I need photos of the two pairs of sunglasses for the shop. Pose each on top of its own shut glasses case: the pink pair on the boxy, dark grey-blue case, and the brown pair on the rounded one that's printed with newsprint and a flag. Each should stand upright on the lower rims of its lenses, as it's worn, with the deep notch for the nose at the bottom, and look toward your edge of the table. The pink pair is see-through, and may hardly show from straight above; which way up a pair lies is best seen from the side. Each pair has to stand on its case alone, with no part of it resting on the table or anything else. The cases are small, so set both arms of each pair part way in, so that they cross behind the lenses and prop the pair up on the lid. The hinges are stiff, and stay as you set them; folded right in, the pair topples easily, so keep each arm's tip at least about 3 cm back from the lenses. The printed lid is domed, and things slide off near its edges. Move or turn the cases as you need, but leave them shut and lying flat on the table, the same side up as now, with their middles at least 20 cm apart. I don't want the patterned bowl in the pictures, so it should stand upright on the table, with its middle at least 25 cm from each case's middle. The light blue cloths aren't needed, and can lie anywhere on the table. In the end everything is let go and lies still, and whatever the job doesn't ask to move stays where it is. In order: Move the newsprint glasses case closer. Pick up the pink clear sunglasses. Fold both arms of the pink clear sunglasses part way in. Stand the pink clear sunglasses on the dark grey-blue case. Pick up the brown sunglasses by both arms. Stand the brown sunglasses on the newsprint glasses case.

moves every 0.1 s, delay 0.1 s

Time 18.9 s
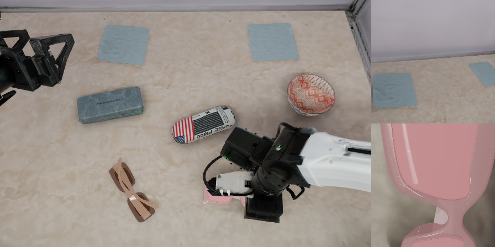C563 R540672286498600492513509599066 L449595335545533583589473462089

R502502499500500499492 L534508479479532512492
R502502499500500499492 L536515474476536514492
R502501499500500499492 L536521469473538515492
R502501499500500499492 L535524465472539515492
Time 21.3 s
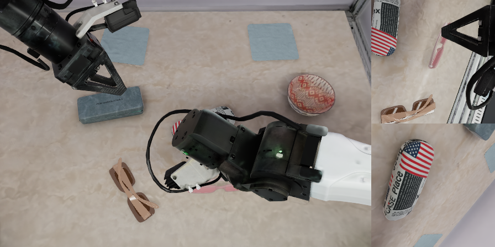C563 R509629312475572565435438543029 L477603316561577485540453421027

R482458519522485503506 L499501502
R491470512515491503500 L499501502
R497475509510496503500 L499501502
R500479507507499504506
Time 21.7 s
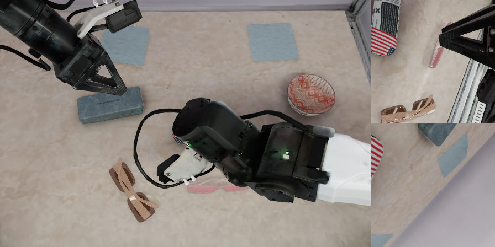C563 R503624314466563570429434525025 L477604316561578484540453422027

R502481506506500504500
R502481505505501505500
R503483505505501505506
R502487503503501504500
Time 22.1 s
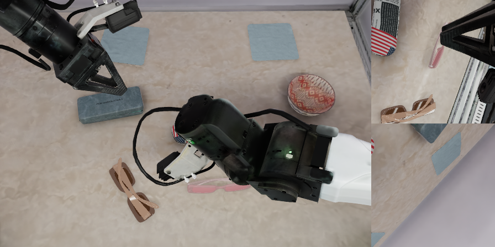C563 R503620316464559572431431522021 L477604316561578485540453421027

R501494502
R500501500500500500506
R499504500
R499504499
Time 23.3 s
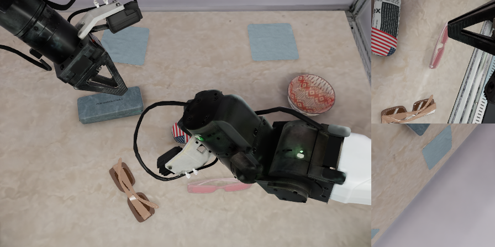C563 R504618316463557573433429521007 L477604316561578485540453422027

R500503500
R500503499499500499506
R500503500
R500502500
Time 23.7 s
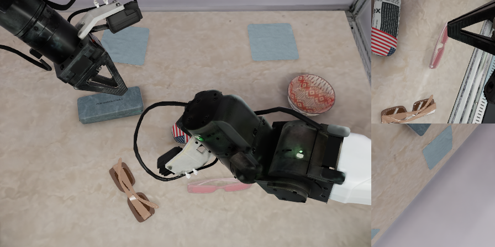C563 R504619316463557573432430521001 L477604316561578485540453422027

R499501500500500500506
hold
hold
hold
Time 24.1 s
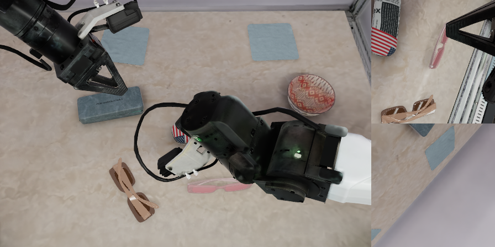C563 R504619316463558573432430521000 L477604316561578485540453422027

R502498500494501503539
R505498501488502506539
R510497501477503512526
R511493500469504517500
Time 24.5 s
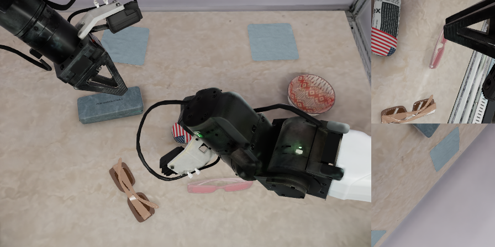C563 R506620317464563569434431528039 L477604316561578485540453422027

R512492497462504521500
R512493492457503523500
R512495487455503524500
R511496484453502524500
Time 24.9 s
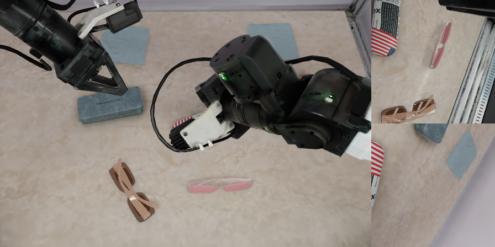C563 R512618322457575549450434557039 L477604316561578485540453422027

R509496482452501524500
R507495481451500525500
R506494480451500525500 L508505494503502502500
R506492479451500526500 L516510489506505504500
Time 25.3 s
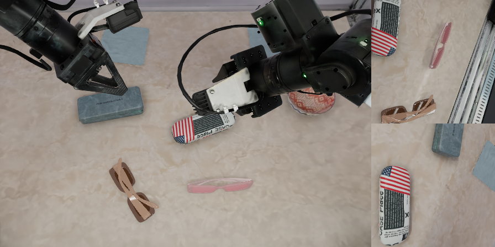C563 R519618324444580521467456583039 L477604316561578484540453422027

R505488478452500526500 L530519480512510507500
R505484479452500527500 L542521472517515508500
R505481480452501528500 L549525469521518509500
R506479481452501529500 L551526472524518509500
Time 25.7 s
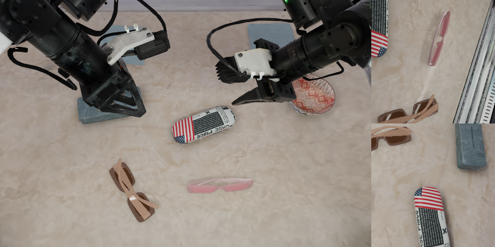C563 R524619324429571493479489597039 L488613307551584483531463413027

R507477482453501529500 L551531476525518510500
R507474484453502529500 L553538479525518511500
R505473485459502526500 L554544481524518513500
R503472486466501524500 L554543484524518512500
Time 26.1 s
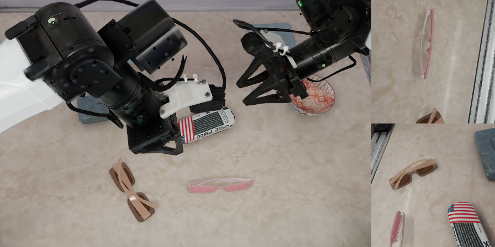C563 R529619324417549473485526595039 L503622295539592490514483402027

R499472487477500519500 L547529489523515509500
R497473489487499515500 L537519493520512506500
R495475491493499512500 L521508501515507503500
R496477494496499510500 L508504506510503503500
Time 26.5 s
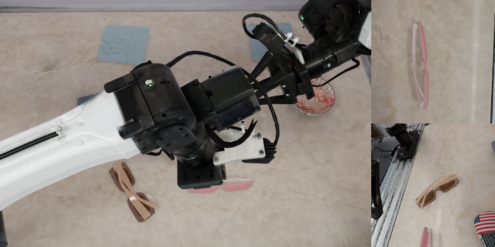C563 R529617322413536467482540590039 L516631289532595500500500400027

R496480495497500509500 L501501508506501502500
R496482496497500508500 L501500507505501502500
R497485496497500507500 L502501505504501501500
R498488497498500506500 L502502505503501501500
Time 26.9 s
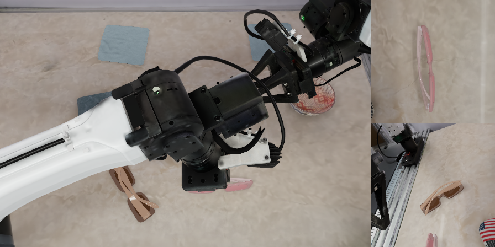C563 R529614322412532466481541589039 L516630290531595503499504400027

R498491498499500504500 L502503503
R499495499 L502503502
R499498500
hold
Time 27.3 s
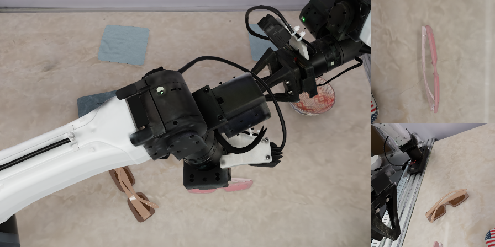C563 R528612321410528465479542588039 L517631291530595504498505400027

hold
hold
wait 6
L497511501498500503500
L494523503496500505500
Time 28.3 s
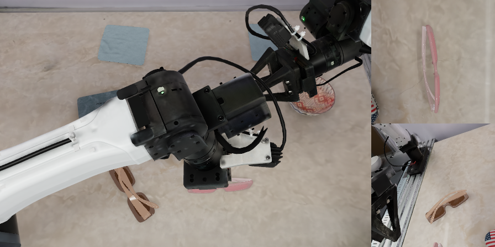C563 R528612321410528466479542588039 L517631291530595504498505400027

L489547505492500511500
L485569507487500515500
L488575507487499514500
L490575507488499512500
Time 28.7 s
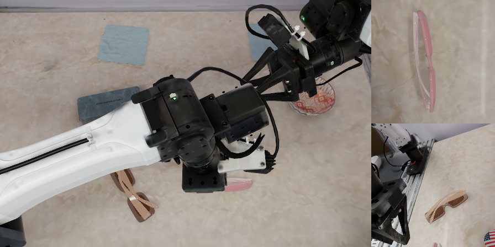C563 R528612321410528466479542588039 L513645292519598498498498400027

L496558503492499506500
L503541499495500501500
L505524498496500499500
L505514499497500498500
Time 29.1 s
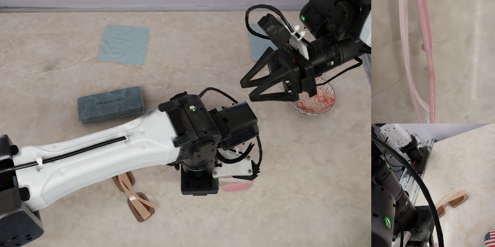C563 R528612321410528466479542588039 L512658293512599494499494400027

L502511499497500499500
L500511498496500500500
L497511498496500501500
L497510497496500502500
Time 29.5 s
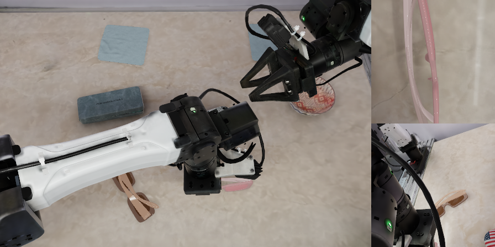C563 R528612321410528466479542588039 L513659293515599494499494400027

L497510497496500502500
L497508498497500501500
L497504499
L498500501
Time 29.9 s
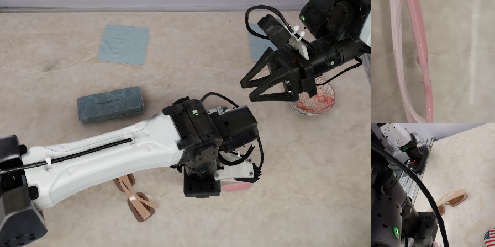C563 R528612321410528466479542588039 L512662291512599490498490401027

L500496503
L501495503
L502495502
L502495501
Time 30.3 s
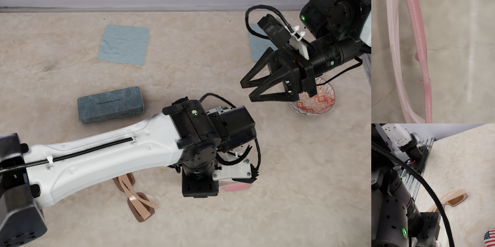C563 R528612321410528466479542589039 L512662292512599489499490401027

L502495501
L502495501
L502495501
L502495501
L502498502
L503499503
L503504503
L503508502
L503510502
L501513501
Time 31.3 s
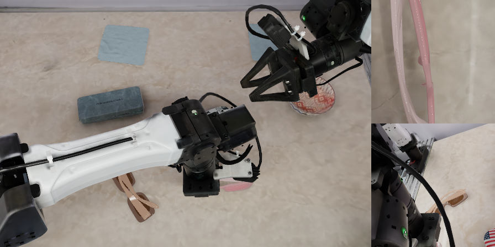C563 R528612321410528466479541589039 L513662292515598491498491400027

L499513499
L497513498
L496513498499500503500
L495512498499500504500
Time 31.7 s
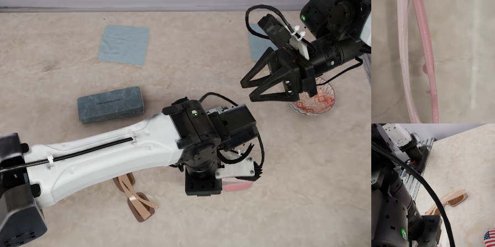C563 R528612321410528466479541589039 L514662293516598491498491400027

L495512498499500504500
L495512498499500504500
L495512498499500504500
L495512498499500503500
L496509498
L497506499
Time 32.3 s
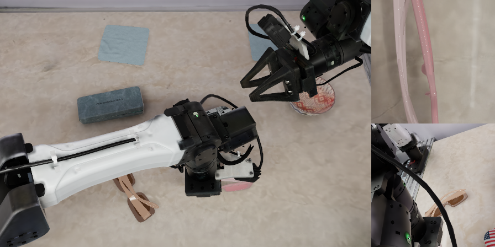C563 R528612321410528466479541589039 L513665292513599490498490401027

hold
hold
hold
L501499501501500500489
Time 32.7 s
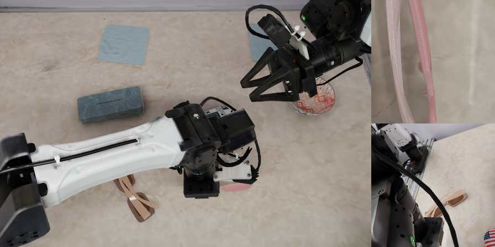C563 R528612321410528466479541589039 L513666292513599490498490401027

L501500500501500500489
L501501500501500500493
L501503501
L500503501
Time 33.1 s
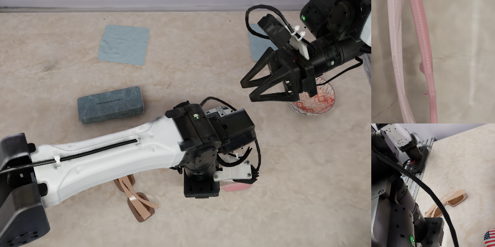C563 R528612321410528466479541589039 L513666292513599490498490400017

L500503501
hold
hold
hold
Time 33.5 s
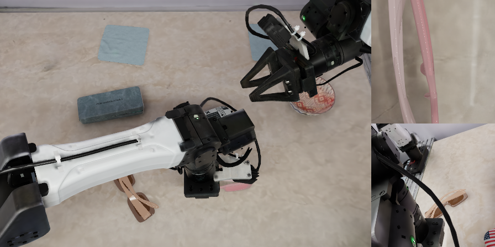C563 R528612321410528466479541589039 L513666293514599490498491400017

L500501500500499500484
L500501500500499500484
L500501500500499500493
hold
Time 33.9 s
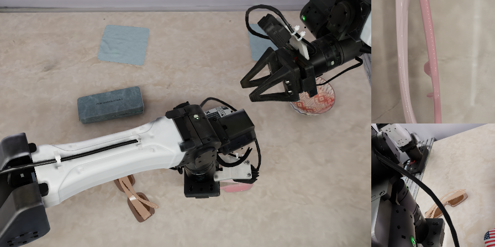C563 R528612321410528466479541589039 L513666293514599491498491400003

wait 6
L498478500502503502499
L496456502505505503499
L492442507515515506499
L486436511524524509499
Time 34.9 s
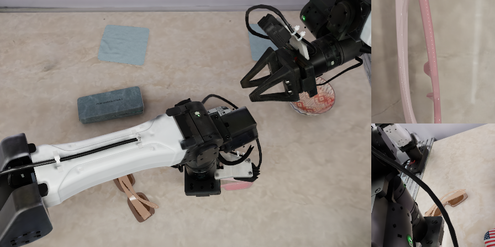C563 R528612321410528466479541589039 L514660295513599495498495400003

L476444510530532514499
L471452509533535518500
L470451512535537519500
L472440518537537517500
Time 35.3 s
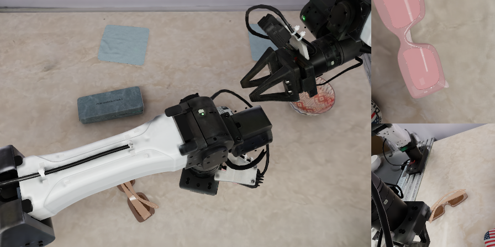C563 R528612321410528466479541589039 L509652297500599517468516407000

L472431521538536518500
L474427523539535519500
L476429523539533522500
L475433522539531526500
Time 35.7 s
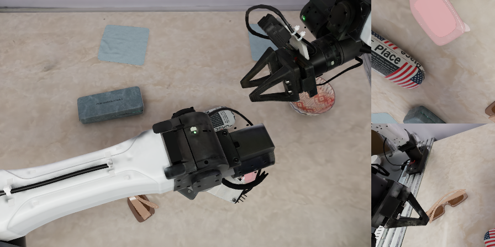C563 R528612321410528466479541589039 L502639301493588547436532430000

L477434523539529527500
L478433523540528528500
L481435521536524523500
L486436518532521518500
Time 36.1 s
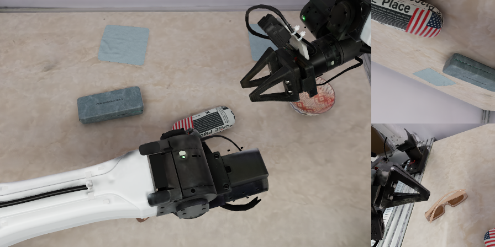C563 R528612321410528466479541589039 L495630306487567573412526460000

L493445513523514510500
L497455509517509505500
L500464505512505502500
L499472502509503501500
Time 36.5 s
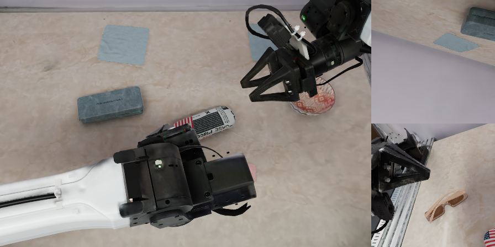C563 R528612321410528466479541589039 L494623309490556582406522474000

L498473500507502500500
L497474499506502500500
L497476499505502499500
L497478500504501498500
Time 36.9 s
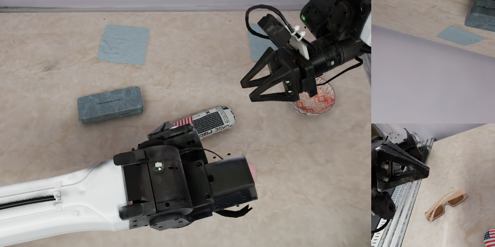C563 R528612321410528466479541589039 L494620309491552585405522476000

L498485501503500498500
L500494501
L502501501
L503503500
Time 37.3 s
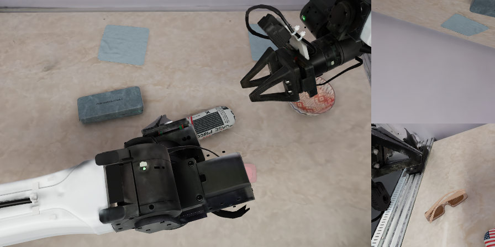C563 R528612321410528466479541589039 L493615309492550586406524477000

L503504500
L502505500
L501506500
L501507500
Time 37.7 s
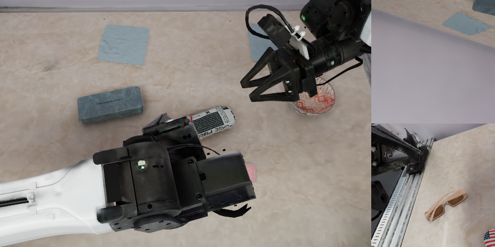C563 R528612321410528466479541589039 L493614310493549587406526478000

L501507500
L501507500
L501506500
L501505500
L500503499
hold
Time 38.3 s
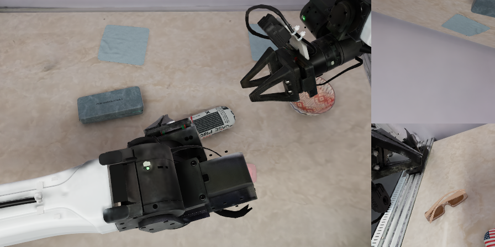C563 R528612321410528466479541589039 L494615310492550586406524477000

hold
hold
R500500500500500500528 L497501501494497495522
R500500500500500500528 L495501502488493492522
R500500500500500500517 L491501504478487485518
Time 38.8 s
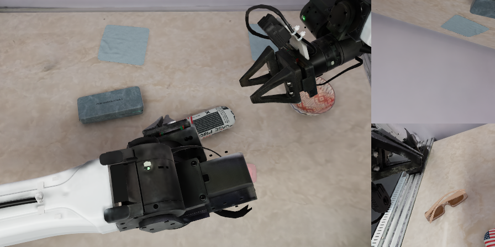C563 R528612321410528466479541589066 L494615309492552585406525476021

L487503506471482480500
L479509509464478478500
L475514507461476478500
L477521501459476477500
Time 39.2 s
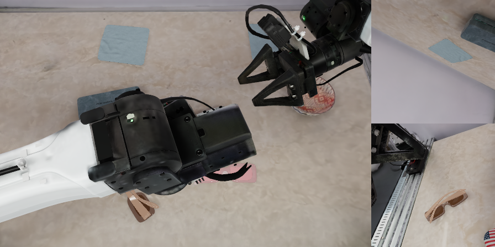C563 R528612321410528466479541589066 L491613313493574567420536452022

L480526497458475476500
R498503497502500495500 L482532494458475475500
R496507493505499489500 L486530495460473473500
R493513487510499478500 L488526495461473472500
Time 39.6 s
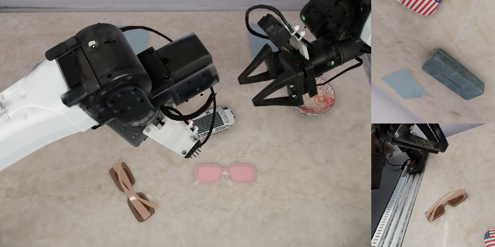C563 R529612321411531466481542589066 L483623315496594535443526422022

R489519481514498470500 L491515494462472469500
R487525478516499463500 L496493495464472466500
R489531481517500459500 L498477495465472464500
R491537485518503456500 L500466495465472464500
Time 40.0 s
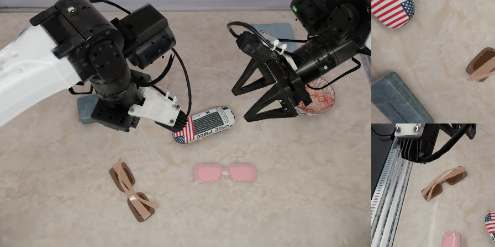C563 R524614312425558467485533593066 L477630317511599503474506404022

R493538490519504455500 L501460494464473465500
R494533493522504456500 L501457494464473465500
R495527496524504457500 L501455494464474465500
R497528496523505457500 L499462494463474465500
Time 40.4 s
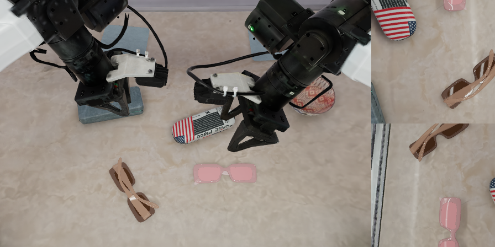C563 R519622303455587479491519598066 L474625320540590482502479402022

R498532496521506456500 L497467493462474465500
R501534499517506460500 L496471493463474464500
R505531502515506465500 L499469499466474463500
R509521507511506476500 L502468502472477466500
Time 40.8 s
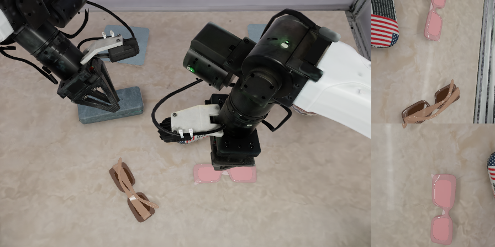C563 R515628298487599494494505600066 L470624319566568468520444420022

R510513510509506485500 L504466504478481468500
R508508510506505491500 L506468503487488475500
R505507508505503494500 L505470500493493481500
R502507507504502495500 L505471500499497485500
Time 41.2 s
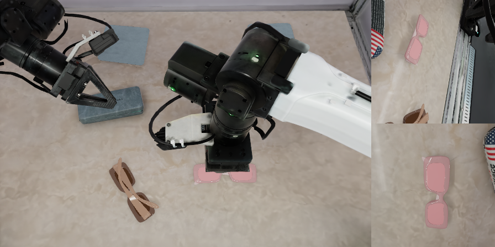C563 R517630299496600500498500600066 L471622320581551470522427435022

R500507506503502496500 L502474498500498487500
R500507505502501497500 L500477496500499489500
R498506503 L499479496500499490500
R498504501 L499481497500500491500
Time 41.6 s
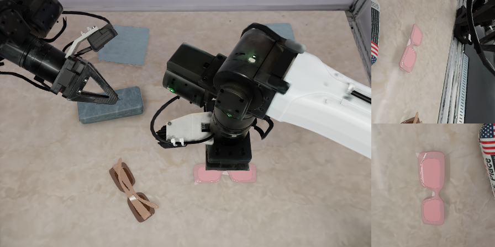C563 R517631301499600502500498600066 L471619320584547471519426436022

R498502500 L500486498500500493500
L501493498499500495500
L502499499
hold
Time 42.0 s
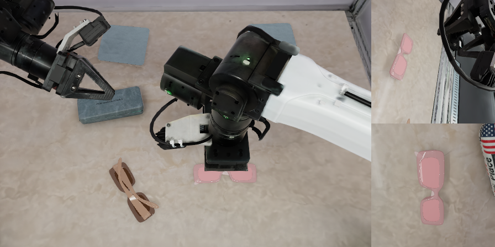C563 R517632300500600502499498600066 L471615320587541471515425436022

hold
hold
hold
hold
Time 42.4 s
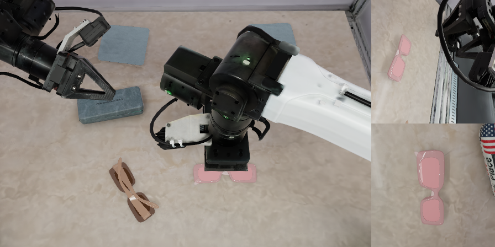C563 R517632300500600502499498600066 L471615320587540471514424436022

R506508501
R512517501
R523534502501499500500
R530540504502499502500
R533542508505499506500
R530542513507498508500
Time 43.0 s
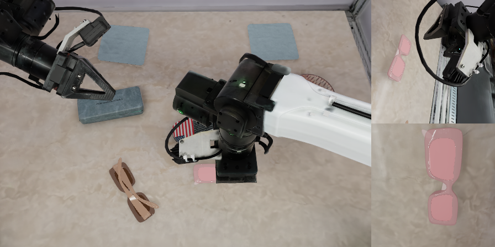C563 R527647298507600498500502600066 L471615320587540471514424436022

R523547514507497509500
R517552515507496508500
R506547515507497508500
R498541514506497507500
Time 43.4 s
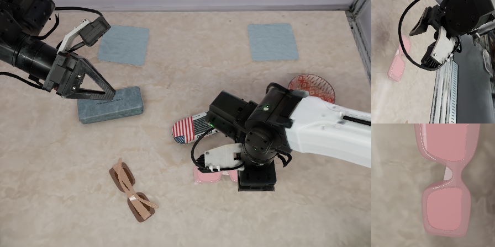C563 R537664299505600499500501600066 L471615320587540471514424436022

R491530514506497507500
R492528512504497505500
R498522508502498502500
R501515505
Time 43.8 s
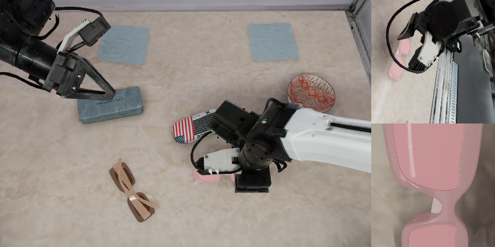C563 R534671302500600503499497600066 L471615320587540471514424436022

R503508503
R504505502
R505506501
R506506500
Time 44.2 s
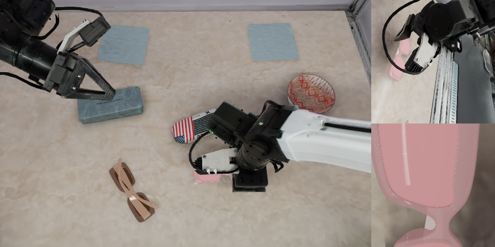C563 R534672302499600504498496600066 L471615320587541471515424436022

R506505500
R504503499
hold
hold
